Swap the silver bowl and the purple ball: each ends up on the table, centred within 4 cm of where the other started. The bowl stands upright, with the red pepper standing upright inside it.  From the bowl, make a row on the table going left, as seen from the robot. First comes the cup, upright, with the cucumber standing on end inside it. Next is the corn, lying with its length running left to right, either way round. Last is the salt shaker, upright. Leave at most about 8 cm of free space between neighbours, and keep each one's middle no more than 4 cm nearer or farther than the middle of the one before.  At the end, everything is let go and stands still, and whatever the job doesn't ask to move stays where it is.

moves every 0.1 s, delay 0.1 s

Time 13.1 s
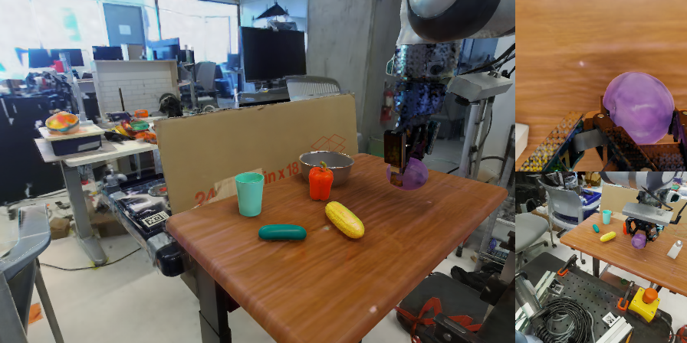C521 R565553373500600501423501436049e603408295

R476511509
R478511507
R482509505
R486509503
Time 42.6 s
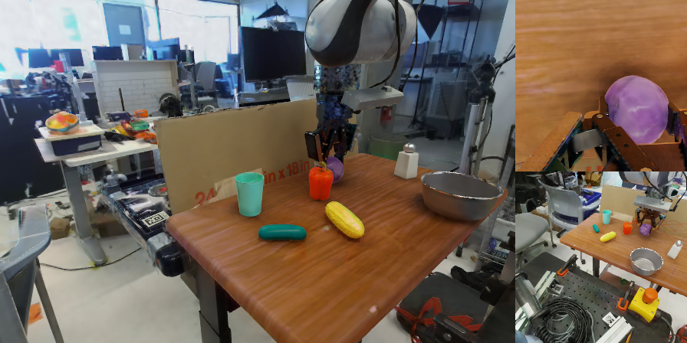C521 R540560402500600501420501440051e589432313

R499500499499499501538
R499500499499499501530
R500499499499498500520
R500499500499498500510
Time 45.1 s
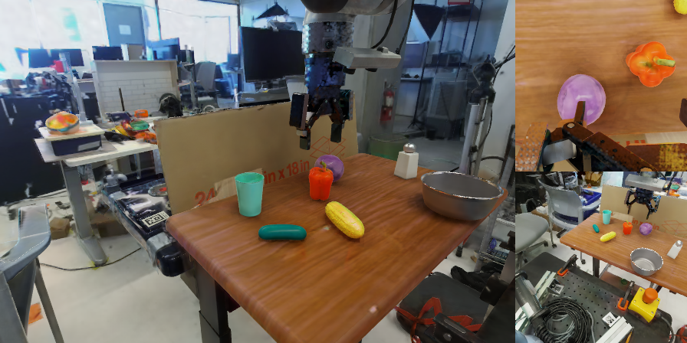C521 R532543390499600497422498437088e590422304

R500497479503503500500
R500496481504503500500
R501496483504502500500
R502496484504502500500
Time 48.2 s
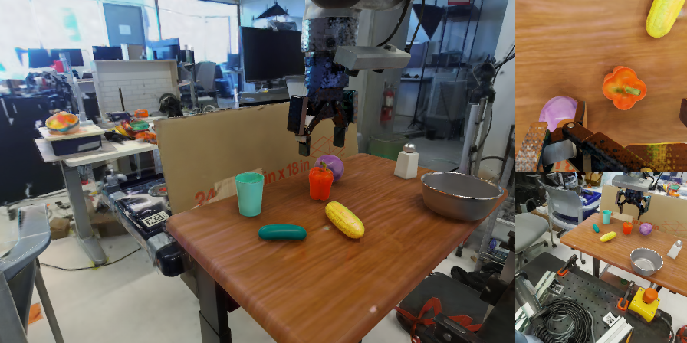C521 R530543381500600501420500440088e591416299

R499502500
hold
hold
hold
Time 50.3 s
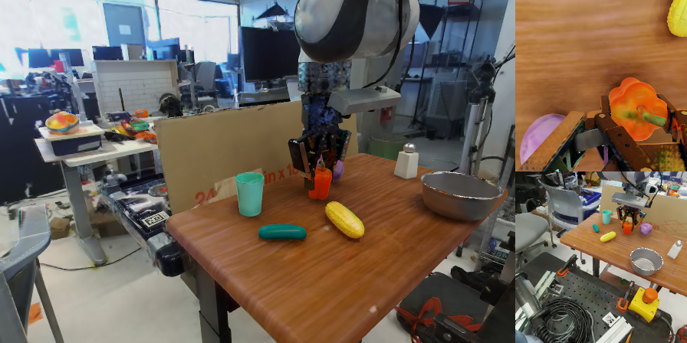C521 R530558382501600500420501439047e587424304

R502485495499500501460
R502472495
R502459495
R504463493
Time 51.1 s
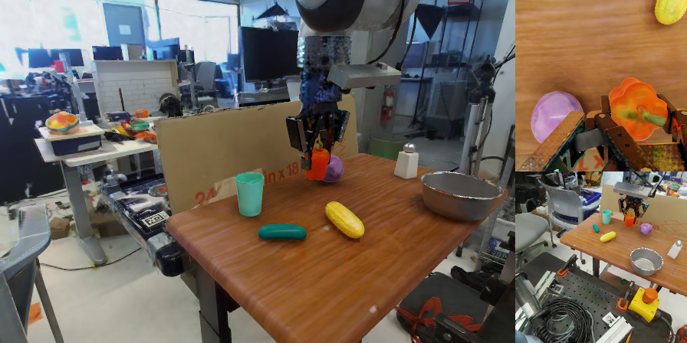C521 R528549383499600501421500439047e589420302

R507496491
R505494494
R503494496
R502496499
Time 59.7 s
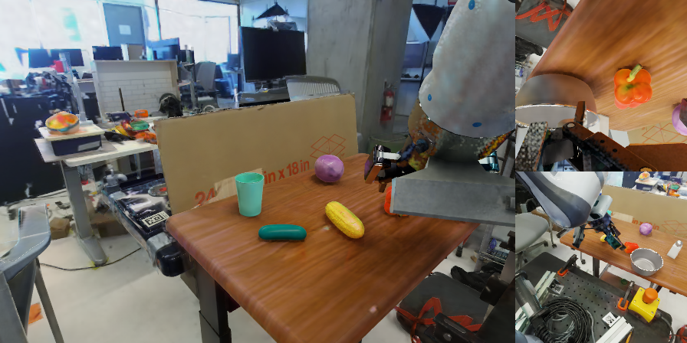C521 R561551356520572566404501527088e572417250

R493498502
R493497502
R493497502
R494498501
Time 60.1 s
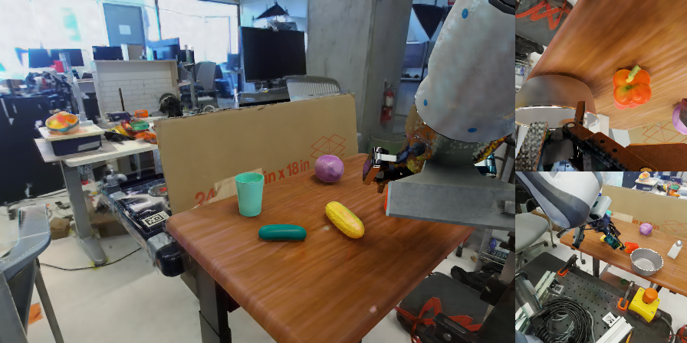C521 R560551357520572567404501528088e571418250

R496498500
R498499500
hold
hold
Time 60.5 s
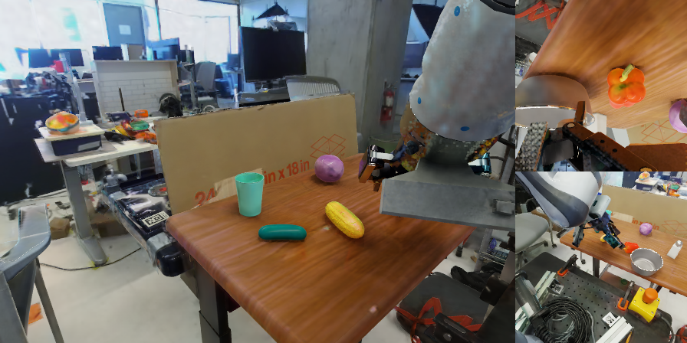C521 R559551357520571567404500528088e571418250

hold
hold
hold
R502505504500499500472
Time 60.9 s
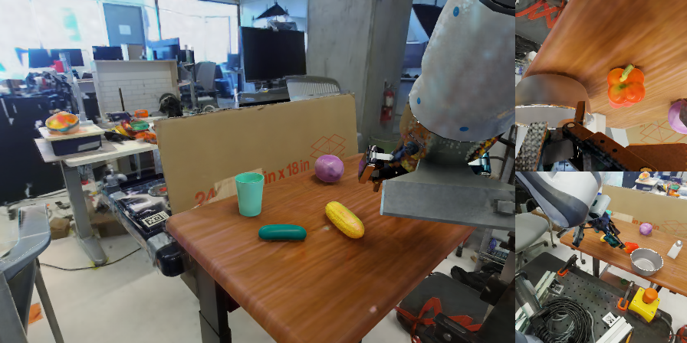C521 R559551357520571567404501527088e571419249

R502511509500498500471
R503518515500497500474
R504524520500496501485
R505526522500497501495e456561496
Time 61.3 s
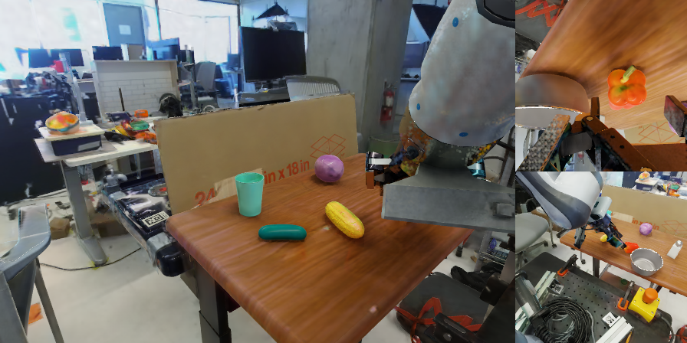C521 R559553359518571568403502525060e566424248

R507526522
R506522519
R503518516
R501514510
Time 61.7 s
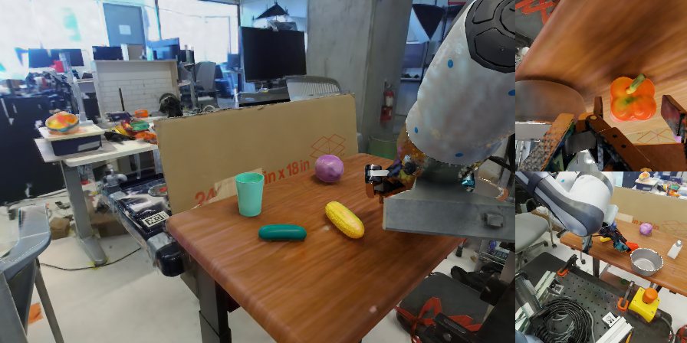C521 R561558364518570569403503523060e558435247

R500510505499501503500
R499508502498501504500
R500507500498502504500
R500505500498502504460
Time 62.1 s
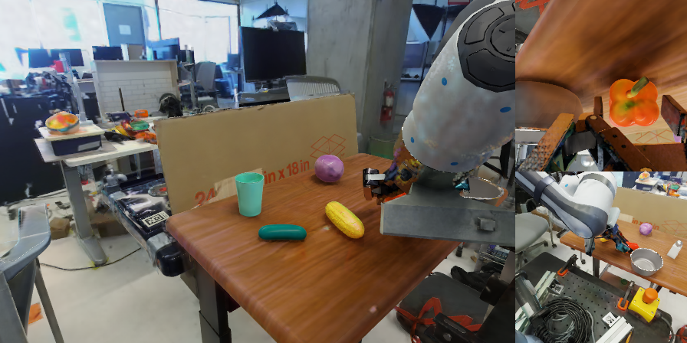C521 R561559366518569570402503522060e555441246

R500505499498502504460
R501504500498501503460
R501502500498501502460
R502494498499500501460e506487504
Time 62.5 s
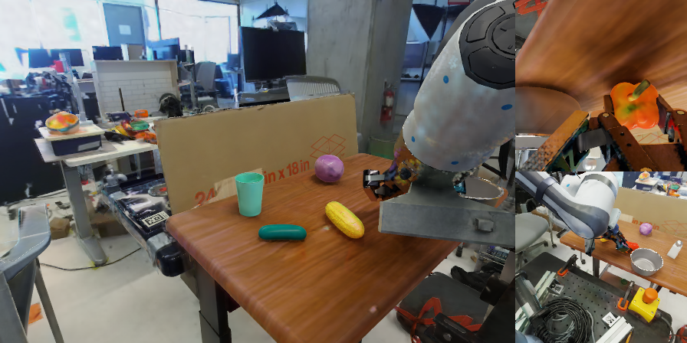C521 R561560366517571569403501523041e555441247

R502487496499500500460
R502474497499500500460
R500461498499500500460e535441505
R499465497e532448503
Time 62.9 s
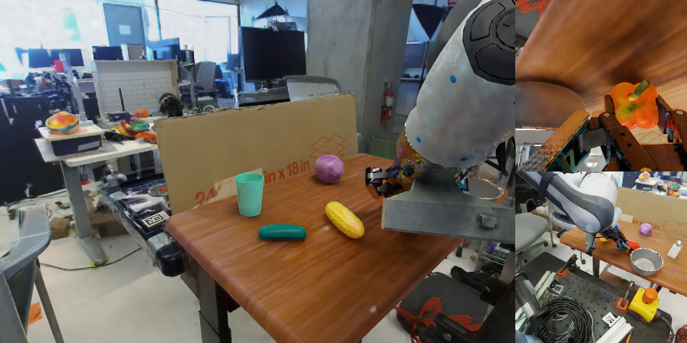C521 R561556367517570570403501523041e557438248

R504475492
R509487487
R509493486
R507495488
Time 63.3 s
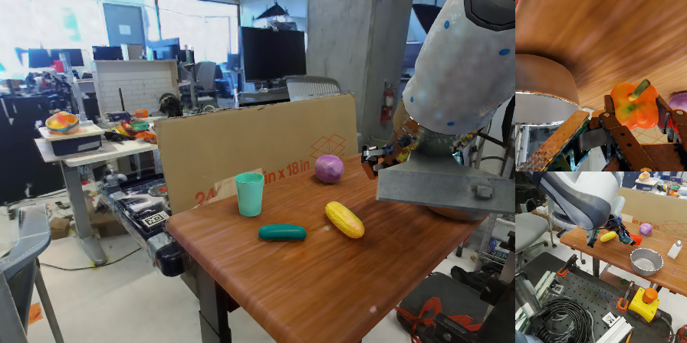C521 R560551368515571569403499523041e561431250

R506494490
R504495491
R503495494
R501497497
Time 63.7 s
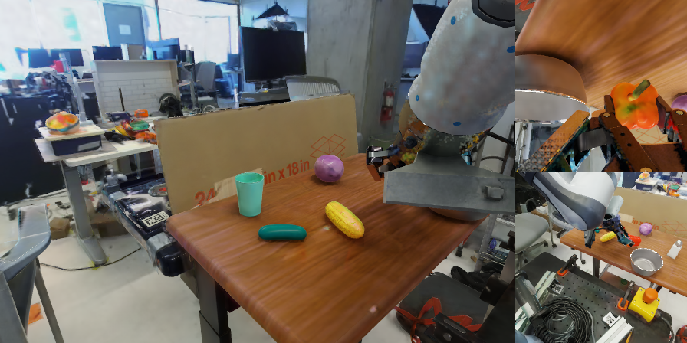C521 R562551365517571568403501523041e563428249

R500498500
R500499502
R499500503
R499501503
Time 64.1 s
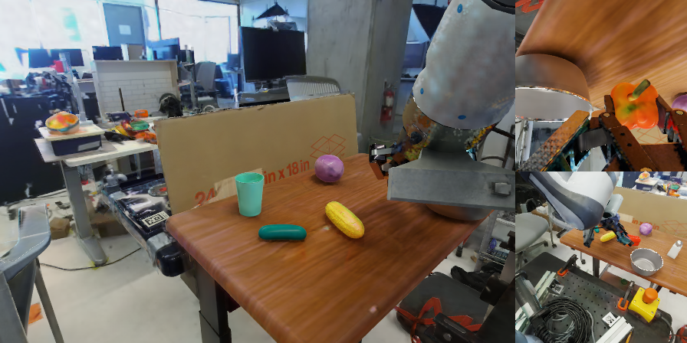C521 R562550365517572568403501523041e565426249

R499501503
R499501503
R499501503
R499501503
R499501503
R499501503
R499501503
R499501502
R499501502
R499502501
R499502500
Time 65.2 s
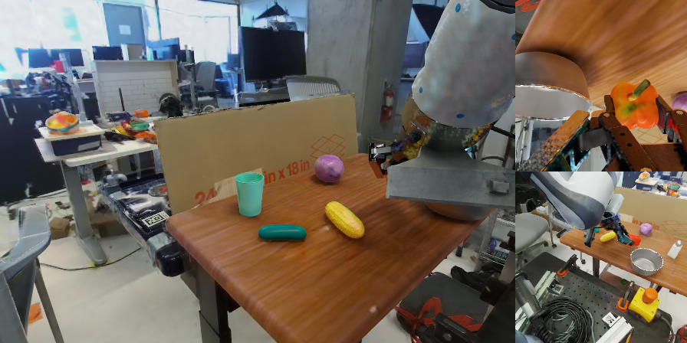C521 R562550365517571568403501523041e564426249

R499502500
R499502499
R499502499
hold
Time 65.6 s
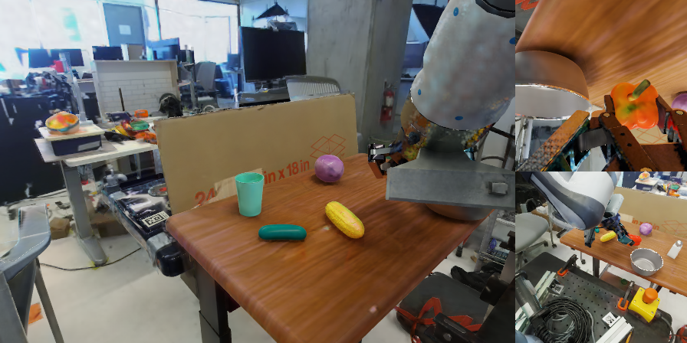C521 R562550366517571568403502523041e564426249

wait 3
R503493499495501503490
R506486499491501504490
R512480499483501505490
R517474497477500507490
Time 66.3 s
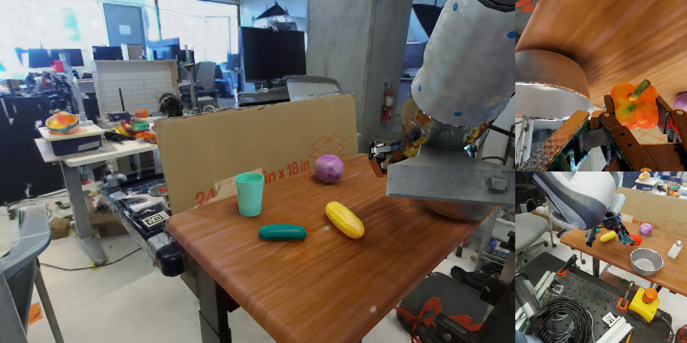C521 R563549367517573566403502524041e569421256

R518473494472500509490
R513470488469500513490
R506467482468499516490
R503464479469497515490
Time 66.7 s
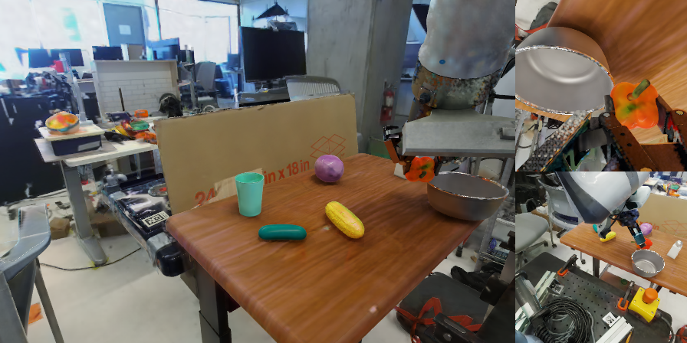C521 R571546371518585549404505527041e587408272

R508469476469495512490
R512477473470494510490
R513483475470494509490
R513486479471495508490
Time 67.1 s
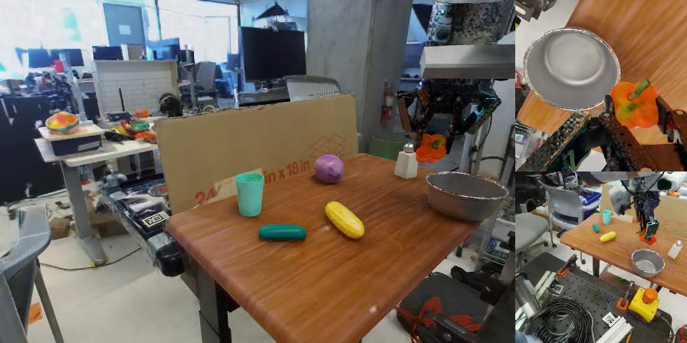C521 R575537369506598519404500527041e611399278

R514488484472495507490
R514489488473495507490
R516494490473496507490
R518501493473496506490
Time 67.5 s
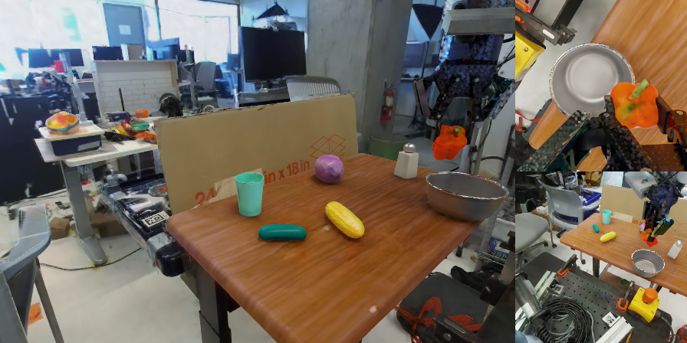C521 R581532367496600492404498526041e612399280

R517511495473496505490
R514519496473496505490
R510527497473496504490
R507531498473496504490
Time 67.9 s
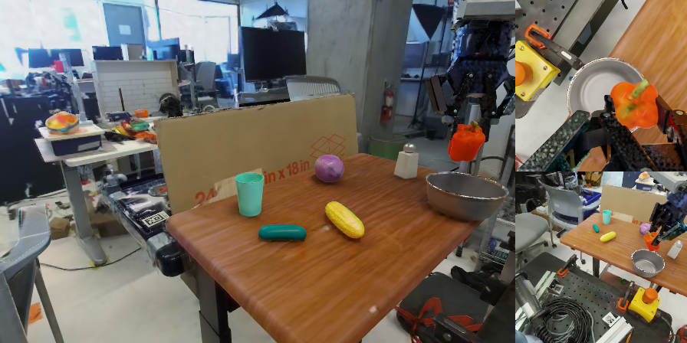C521 R586533366489595470404497526041e607404287

R504535499472496504490
R502537499472497505490
R500536500477497504490
R499533500482497503490
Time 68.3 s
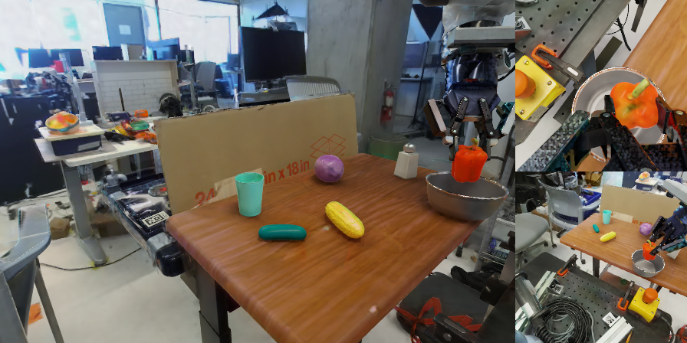C521 R588543365484582445403499526041e597417303

R498526499487497502490
R496514499491497501490
R496508498494498501490
R496504498496498501490
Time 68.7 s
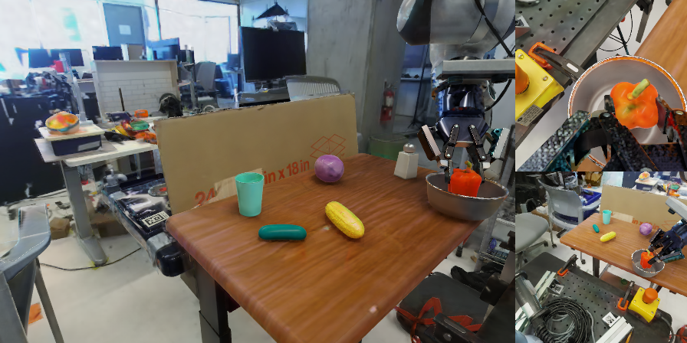C521 R588551366484577438403500525041e594427312

R497504496497499501490
R498505495497499501490
R499504495497499501490
R499504495497499500490
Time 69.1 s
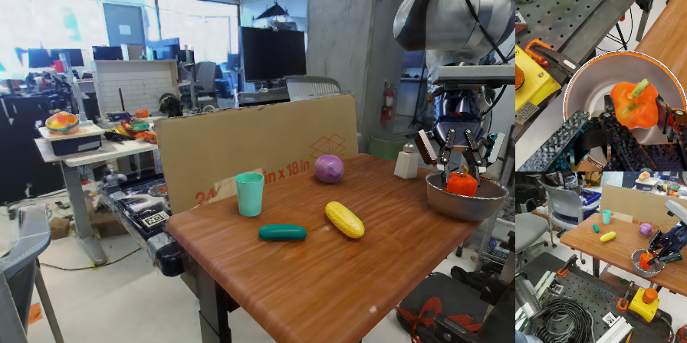C521 R588553366484576437403500524041e593429314

R499504496
R499504496
R499504496
R499504496
R499505495
R499505495
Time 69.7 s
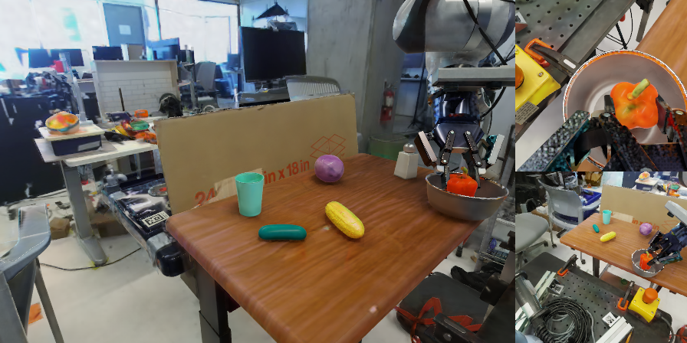C521 R588553366484576437403500524041e593429314

R499505495
R499505495
R499505495
R499505495499499500526
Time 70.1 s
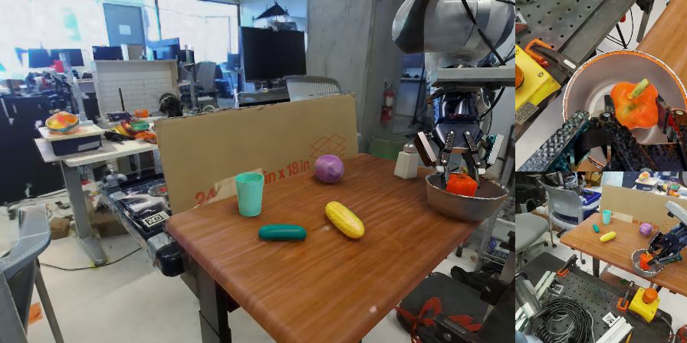C521 R588553366484576437403500524041e593430314

R499505495499499500526
R499505495499499500526
R499504496499499500518
R500500499500500500508
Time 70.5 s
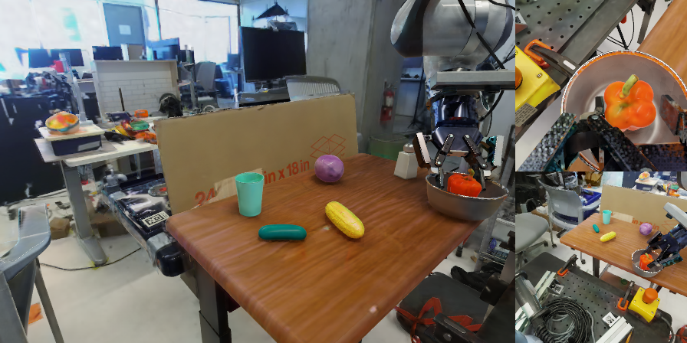C521 R587555364485575435403501523066e593431315

R500497501
R500495502
R500495502
R501495501
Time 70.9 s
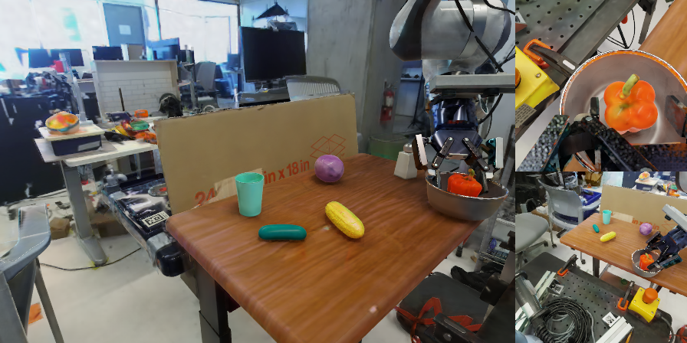C521 R587556365485575435403500523066e592431315

R501496500
R501496499
R500497498
R500497498
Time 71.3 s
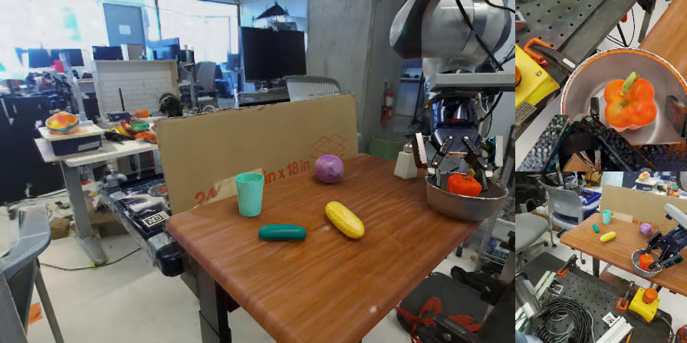C521 R587555365485575436403500523066e592431315

R500498497
R500499497
R500500496
R500500496
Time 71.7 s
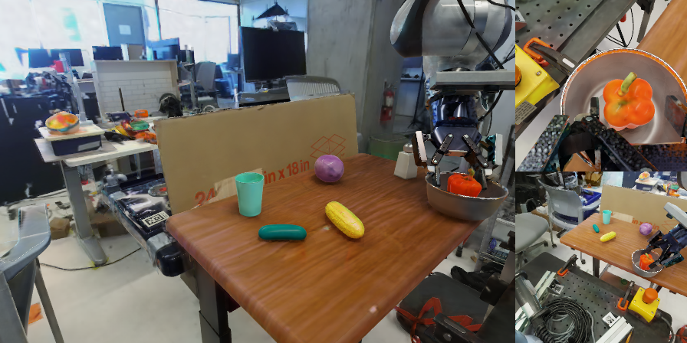C521 R587555365485575436403500523066e593431315

R500500497
hold
hold
hold
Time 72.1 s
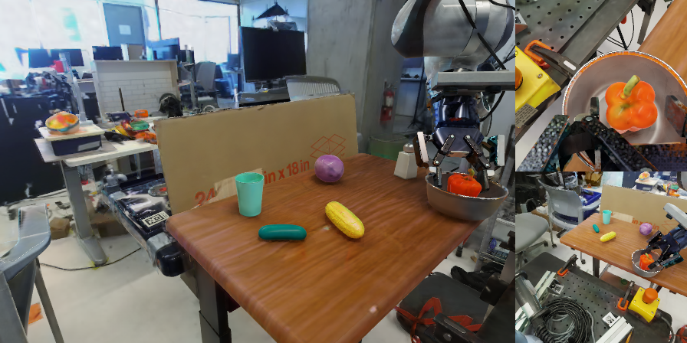C521 R587555365484575436403500524066e593430314

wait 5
R502494506
R504487512
R503477520502497499500
R501468527504495499500
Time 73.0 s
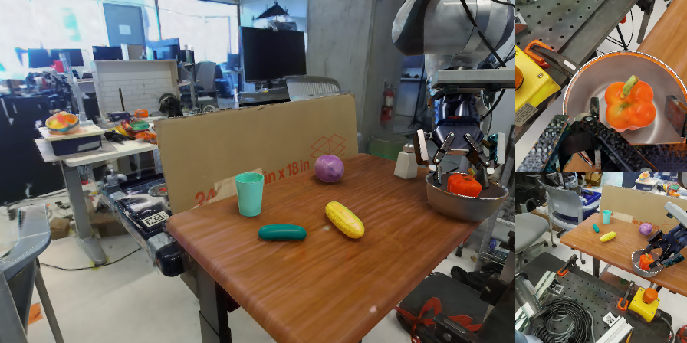C521 R588553367484576437403499524066e593429314

R495467527504494498500
R490468525504493498500
R482475518504493497500
R477482513504493496500
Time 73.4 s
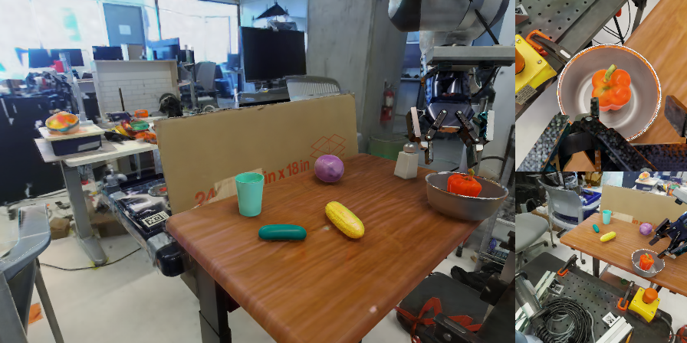C521 R584544374486580441402497519066e593427312

R468490506505492495523
R462495503507491495523
R466499502507492495520
R464501501509492496510
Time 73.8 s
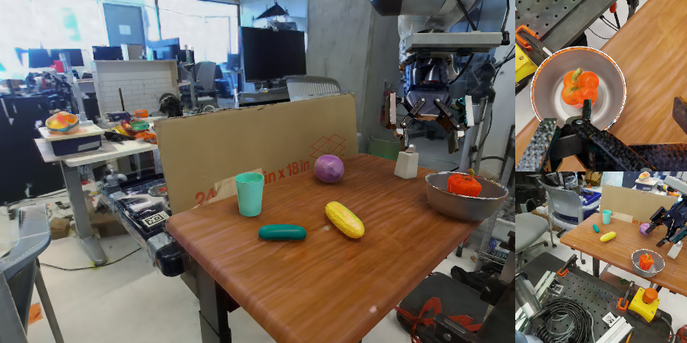C521 R573541374492583445401498511088e590425308

R463503500510491496500
R460504498511491497500
R471503497508493497500
R470503495508493498500
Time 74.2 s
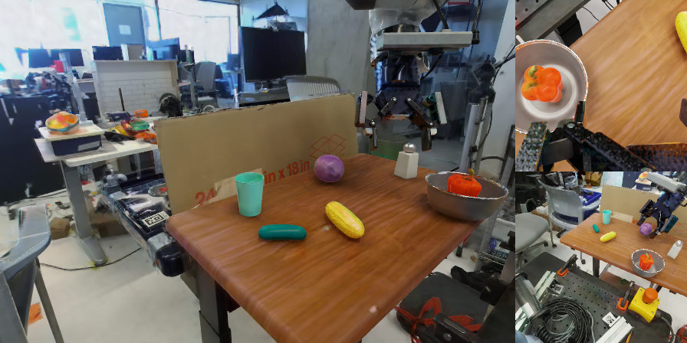C521 R562541374497588452400498504088e586424304

R468503496510492498500
R462503496511491499500
R471502495508493499500
R468502494509492499500
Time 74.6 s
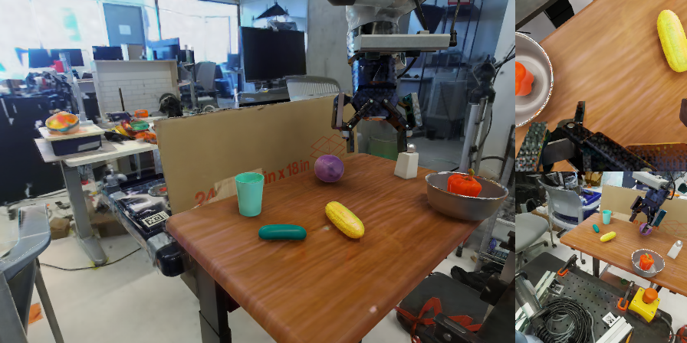C521 R550542373501592462400498494088e583423299

R467503496510492499500
R462503496511491499500
R471503496508493499500
R468503496509493499500
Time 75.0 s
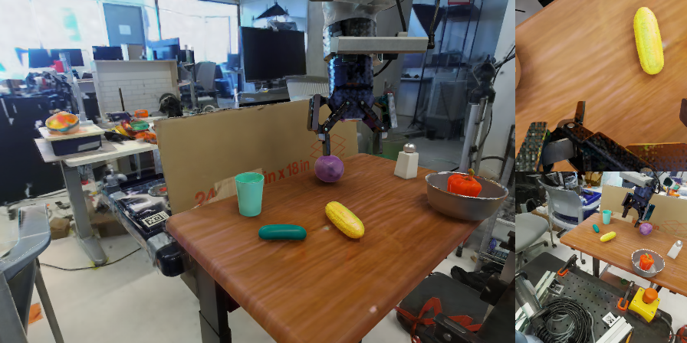C521 R539543371503596471401499486088e580422294

R466503497510492500500
R461503497511491500500
R470503497508493500500
R468503496508493500500
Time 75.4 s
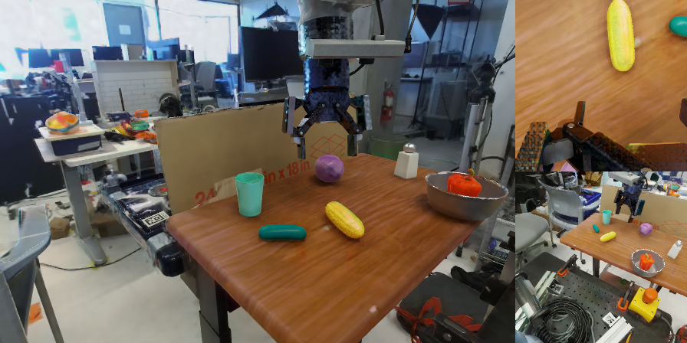C521 R529543370503598479402499479088e577422291

R466504498508493501500
R465504499509492501500
R459505498509492501500
R458505498509492500500
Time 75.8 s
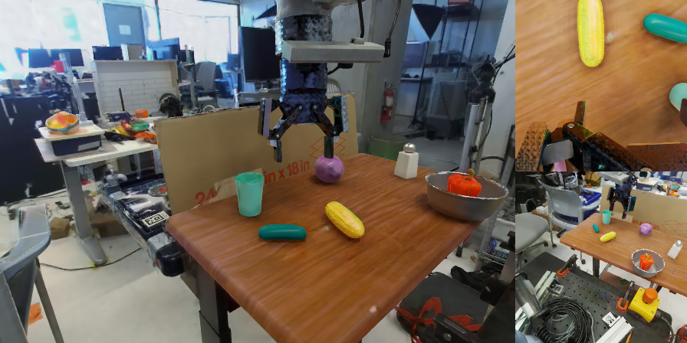C521 R517543367501599488404498471088e575422287

R464506500508494500500
R467507503507495499500
R471508506506496499500
R474509508505496499500
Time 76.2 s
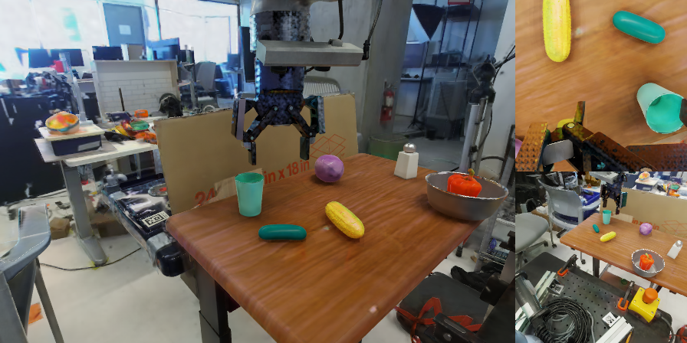C521 R508543365500600493406498467088e573423285

R477510509505496499500
R480510509504497498500
R482510509504498498500
R483510508503498498500
